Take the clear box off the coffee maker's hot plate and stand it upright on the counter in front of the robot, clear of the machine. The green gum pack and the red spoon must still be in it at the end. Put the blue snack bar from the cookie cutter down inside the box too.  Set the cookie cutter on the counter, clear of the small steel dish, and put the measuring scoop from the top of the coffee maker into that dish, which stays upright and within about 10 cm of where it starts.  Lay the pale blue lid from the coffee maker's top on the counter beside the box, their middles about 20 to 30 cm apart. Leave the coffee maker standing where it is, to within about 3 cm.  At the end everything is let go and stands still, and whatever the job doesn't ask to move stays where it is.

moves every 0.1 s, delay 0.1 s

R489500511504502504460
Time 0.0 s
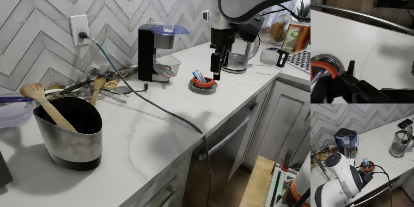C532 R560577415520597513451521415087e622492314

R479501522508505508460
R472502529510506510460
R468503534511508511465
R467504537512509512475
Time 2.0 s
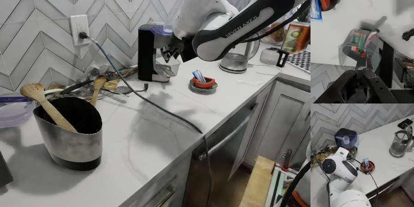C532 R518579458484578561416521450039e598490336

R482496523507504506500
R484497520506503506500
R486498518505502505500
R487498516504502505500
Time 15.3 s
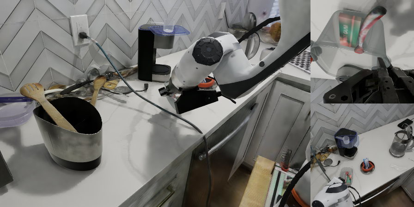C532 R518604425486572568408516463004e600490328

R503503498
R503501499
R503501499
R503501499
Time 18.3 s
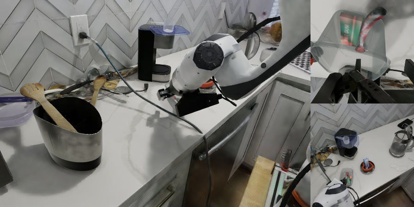C532 R519605424486571569408517464070e600490327

R499480498496500500500
R498459496493500500500
R505453508491500500500
R514454519492499500500
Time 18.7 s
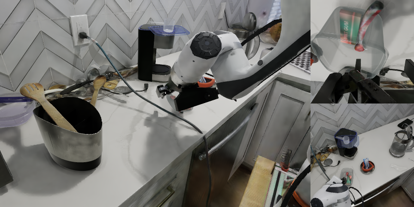C532 R518600424487575565408515463070e602490326

R521468522493499499500
R526485528493500498500
R525497531492500498500
R524504534492500497500
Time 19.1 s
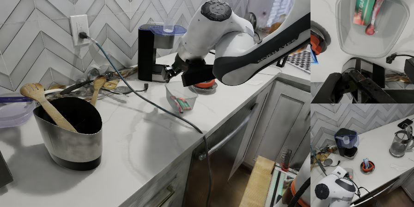C532 R523589432485580559408511462070e608490324

R523506537492500497500
R521508540491500497500
R519509540491500498500
R519509541491500497500
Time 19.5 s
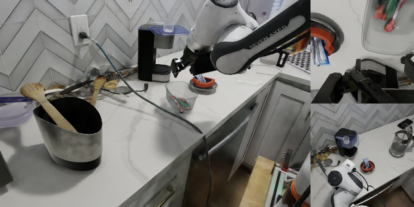C532 R531589443485584552408508461070e609490329

R520509541491500497500
R519508540491500496500
R520508540490500496500
R520508541490500496500
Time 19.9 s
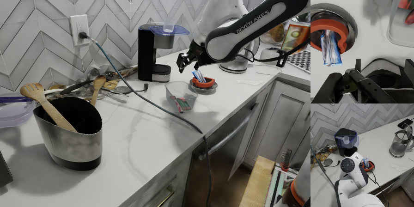C532 R538590455485588546408505460070e606490336

R519508540490500496500
R519508541490500496500
R519508540490500496500
R517508538490500496500
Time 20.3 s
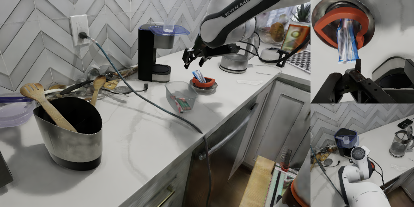C532 R545590467485591538409502460070e601491343

R511507529492500496500
R509507525492500496500
R507507520493500497500
R509507518493500497500
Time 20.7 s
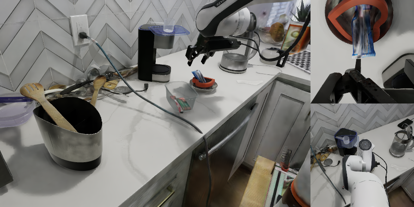C532 R550591476486593533409501459070e595493349

R510506517494500497500
R509506514494500497500
R507506511494500498500
R506506509494501498500
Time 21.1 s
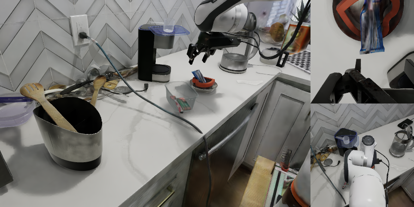C532 R552591481487594530409501459070e592495353

R506506508494501498500
R506506508495501498500
R506506507495500498500
R504506504495500498500
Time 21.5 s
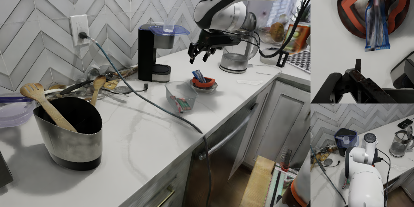C532 R554591484487595529409500459070e590496355

R503506501495501498500
R502506499496501498500
R501506498496501499500
R501506497496501499500
